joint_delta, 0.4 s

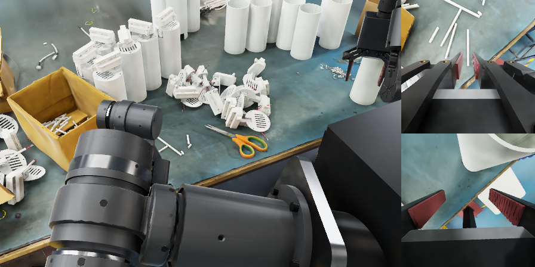R joints -56 90 145 -113 -21 141 4, 444 -440 119, -4 0 -100, -69 -72 3, 86. L joints 64 102 -86 -116 -9 110 4, 426 261 44, 30 -27 -91, -68 -74 -1, 20. Camera -212 421 817, 65 -30 -69, -42 -91 0

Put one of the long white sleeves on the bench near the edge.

L519474531538479434468502
